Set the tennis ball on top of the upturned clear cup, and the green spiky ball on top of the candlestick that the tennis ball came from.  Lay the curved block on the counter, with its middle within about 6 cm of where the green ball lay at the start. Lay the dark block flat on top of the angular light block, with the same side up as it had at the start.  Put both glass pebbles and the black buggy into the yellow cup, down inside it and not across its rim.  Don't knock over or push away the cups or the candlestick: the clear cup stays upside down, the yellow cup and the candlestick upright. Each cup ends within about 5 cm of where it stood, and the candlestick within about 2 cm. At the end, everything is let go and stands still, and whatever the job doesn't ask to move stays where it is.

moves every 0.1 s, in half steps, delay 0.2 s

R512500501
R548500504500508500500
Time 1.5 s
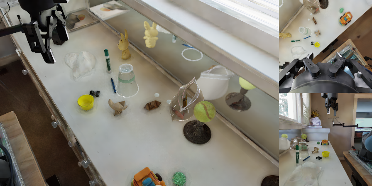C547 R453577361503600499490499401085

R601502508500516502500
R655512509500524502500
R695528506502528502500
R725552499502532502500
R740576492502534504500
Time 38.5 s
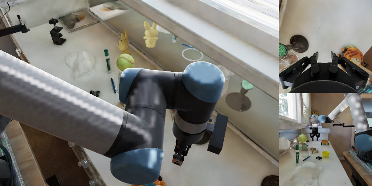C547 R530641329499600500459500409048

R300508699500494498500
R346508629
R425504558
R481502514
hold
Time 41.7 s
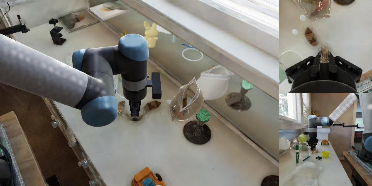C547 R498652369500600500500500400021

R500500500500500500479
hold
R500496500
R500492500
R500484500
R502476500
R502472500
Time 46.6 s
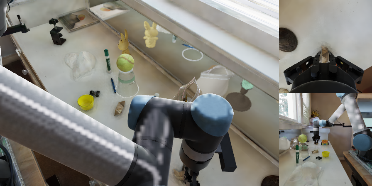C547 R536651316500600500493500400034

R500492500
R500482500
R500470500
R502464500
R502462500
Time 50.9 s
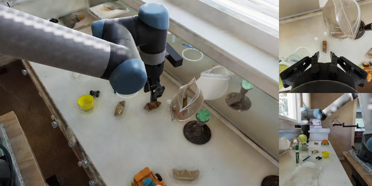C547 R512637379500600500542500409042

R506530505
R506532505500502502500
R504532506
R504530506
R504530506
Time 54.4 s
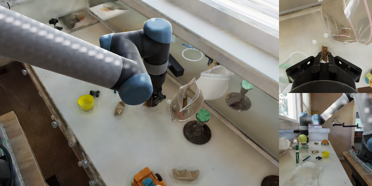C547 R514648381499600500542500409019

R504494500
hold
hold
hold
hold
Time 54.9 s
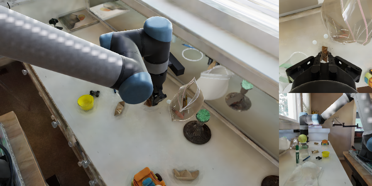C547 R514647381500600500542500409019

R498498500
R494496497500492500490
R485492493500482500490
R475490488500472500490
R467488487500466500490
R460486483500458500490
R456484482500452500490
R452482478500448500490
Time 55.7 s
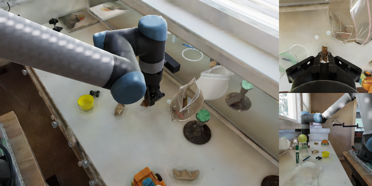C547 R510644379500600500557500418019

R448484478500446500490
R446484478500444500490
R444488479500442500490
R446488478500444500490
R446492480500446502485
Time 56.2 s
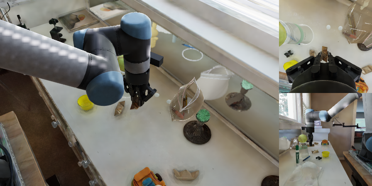C547 R499640375501600500586499449017

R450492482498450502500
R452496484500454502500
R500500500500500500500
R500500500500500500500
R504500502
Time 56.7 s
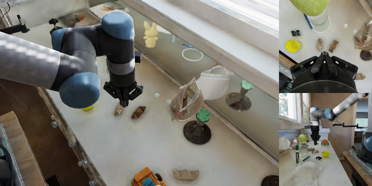C547 R489638371500600500599500485001

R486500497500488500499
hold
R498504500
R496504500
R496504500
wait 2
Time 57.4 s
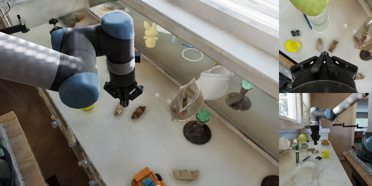C547 R490638371501600500599499484001

hold
R508506503500508502540
R518514504500518502540
R525518506500524502540
R525520506500524500531
R527518506500524500519
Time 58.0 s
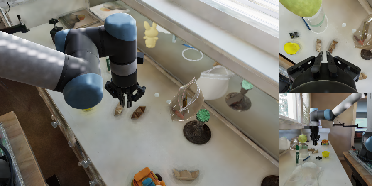C547 R491640371500600500597500477021

R526520504500524500506
R528518504500524500500
R529518506500524500500
R529518506500524500500
R524520504500524500500
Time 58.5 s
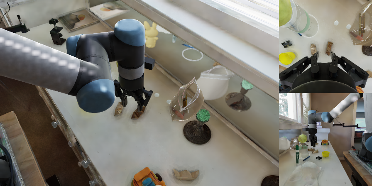C547 R497644372500600500591500459046

R516514503500516500500
R512514503500514500500
R510516501500514500500
R510520501500516500500
R506518501500510500500
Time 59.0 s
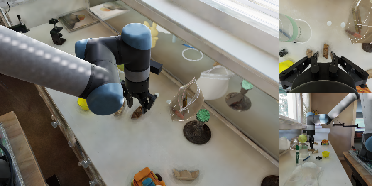C547 R500647373500600500585500447046

R504518500
R502514500
R500512500
R500510500
R500510500
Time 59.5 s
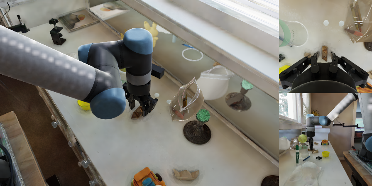C547 R501650373500600500581500442046

R500508500
R498506500
R498506500
R498504500500500500460
R500504500500500500460
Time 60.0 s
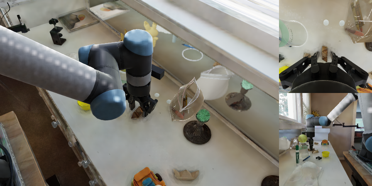C547 R501651373500600500581500441046

R500504500500500500460
R500502500500500500470
R500500500500498500481
R500500500500500500481
R500500500500500500481
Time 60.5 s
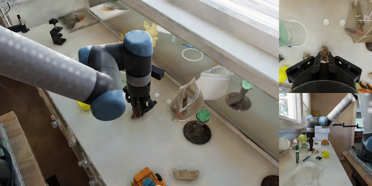C547 R501652373500600500581500442019

hold
R500496500
R500492500
R500484500
R502476500
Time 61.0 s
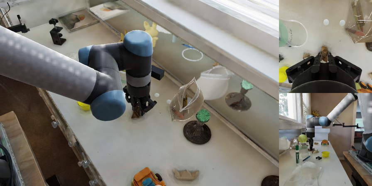C547 R501652373500600500581500442019

R502470500
R502470500
R504478502
R504486502
R504492502
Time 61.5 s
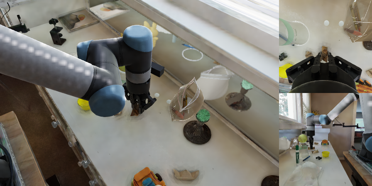C547 R501648373499600500581500442019

R502494500
R502494500
R502494500
R502496500
hold
hold
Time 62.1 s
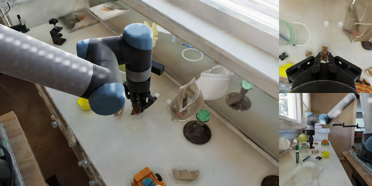C547 R501647373500600500581500442019

hold
R490492499500494500490
R459476493500480500490
R423460486500462500490
R398456482500450500490
R400462484500452500490
R427478488500466500490
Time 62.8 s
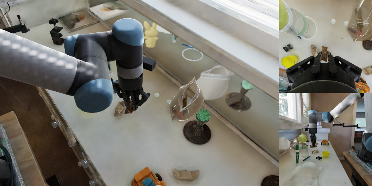C547 R493642371500600500589500455019

R463492495500484500490
R488502499
R496502500
R496504500
R498504500
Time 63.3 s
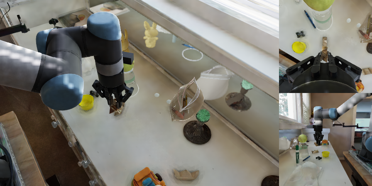C547 R482638370501600500596500472019

R498502502
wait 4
R505504510
R508508519
R510510525
R508510527
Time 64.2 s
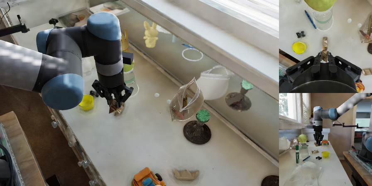C547 R482638371500600500596500472019

R510510527
R510510527
R510516521
R507520517
R505516510
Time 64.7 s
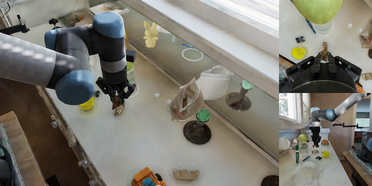C547 R483641376500600500596500472019

R502514504
R500514500
R500516500
R500512500
R500510500
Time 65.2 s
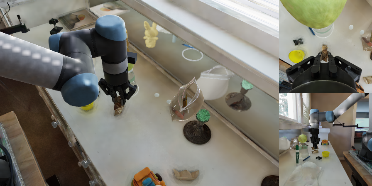C547 R484644378500600500596500472019

R498508500
R498506500
hold
R498502500500502500521
R498502500500502500521
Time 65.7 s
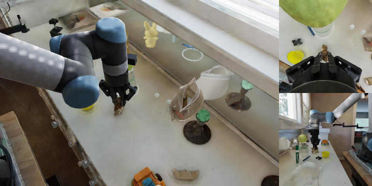C547 R484645378500600500596500472019

R500502500500502500521
R500502500500500500514
R500496500
R500492500
R500482500
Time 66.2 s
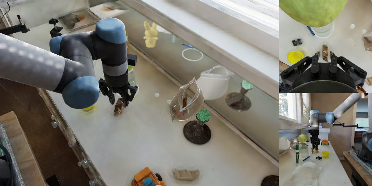C547 R484646378500600500596500472040

R502474500
R502468500
R502468500
R502468500
R504466500
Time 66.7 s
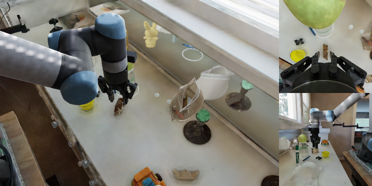C547 R484643378500600500596500472040

R504476502
R504486500
R502494500
R502494500
R502496500
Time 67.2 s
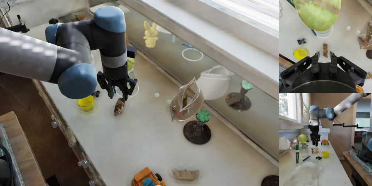C547 R484638378500600500596500472040

R502496500
R502496500
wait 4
R504500500500498500500
R514498503500490500500
R527498506500480500500
R543500510498470500500
R553502512498462500500
R565504515498454502500
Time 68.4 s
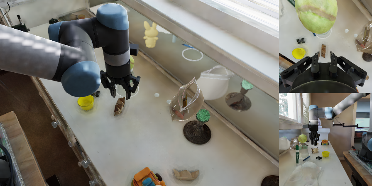C547 R487637379501600500598499479040

R570506516500448502500
R578508520500444502500
R580512519500442500500
R584514519500440502500
R582518515500440502500
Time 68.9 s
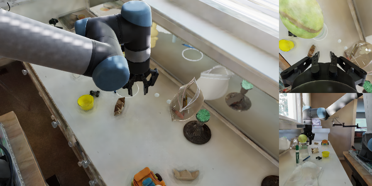C547 R503637383501600500598499518040

R580520515500442502500
R573522514500444500500
R565522513498450500500
R557522511498456500500
R547520508498464502500
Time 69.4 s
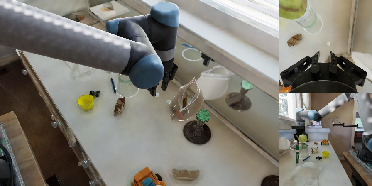C547 R519639387501600501583499556040

R535518507500472502500
R520514504500482502500
R508510501500492502500
R502508500
R500508498
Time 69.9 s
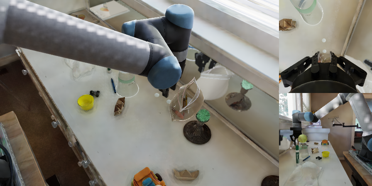C547 R529642389501600500564499577040

R500508498
R500506500
R500504500
hold
hold
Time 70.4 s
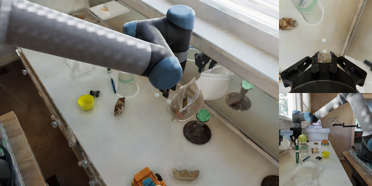C547 R530642389500600500564500577040

hold
R498512500
R498522498
R498530498
R498528498
R498520500
R498518500
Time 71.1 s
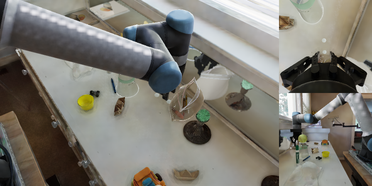C547 R530645389500600500564500577040

R498518498
R498520498
R498518498
R500518500
R498514500
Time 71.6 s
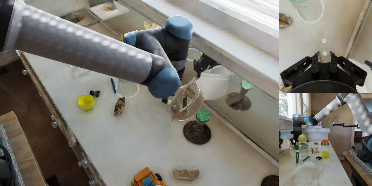C547 R529650388500600500564500577040

R498510500
R498508500
R498508500
R498508500
R498504500
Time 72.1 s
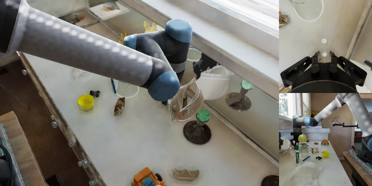C547 R530652388500600500564500577040

hold
hold
hold
R498502500500500500460
R500502500500500500460
R500500500500500500461
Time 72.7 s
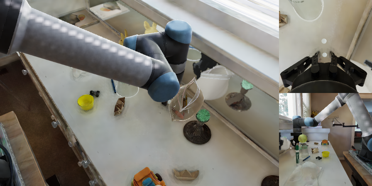C547 R529653388500600500564500577040

R500500500500500500476
R500500500500500500483
R500500500500500500483
R500500500500500500483
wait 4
R500496500
R500492500
R500482500
R500474500
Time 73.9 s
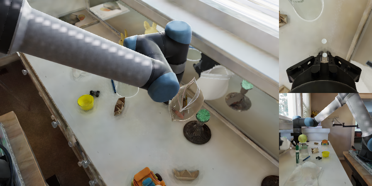C547 R529653388500600500564500577017

R502468500
R502468502
R504476502
R504484500
R504490500
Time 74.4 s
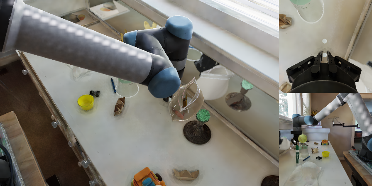C547 R529649388499600500564501577017

R502490500
R502494502
hold
hold
hold
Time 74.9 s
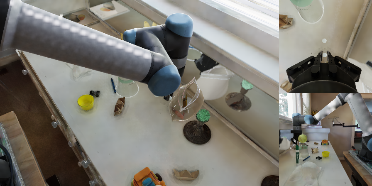C547 R529648388500600500564500577017

hold
R490496499500502500490
R464480497500512500490
R423460494500524500490
R383444490500536500490
R350440484500542500490
R328442478500548498490
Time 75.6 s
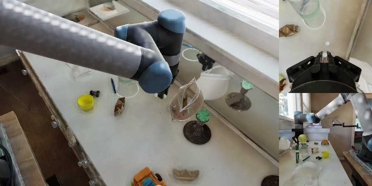C547 R521643387500600500571500570017

R313452473500552500490
R308466466500554500490
R314482463500554500490
R328498464500548500490
R353508468500542500490
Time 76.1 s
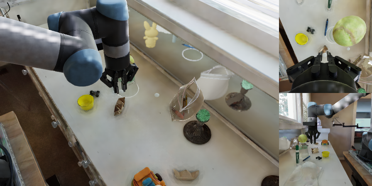C547 R481632381500600500593500537017

R387512473500532500490
R428512482500520500490
R469508493500508500490
R492504499
hold
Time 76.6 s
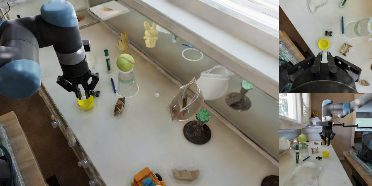C547 R455633375501600500599499511017

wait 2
R497510506
R495518512
R495522516
R495522516
R497522516
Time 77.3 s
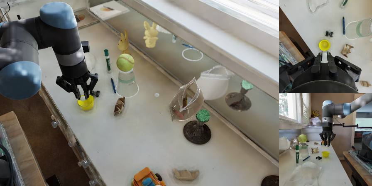C547 R454635377501600501599499511017

R495524516
R495526516
R495526514
R497526510
R497526506
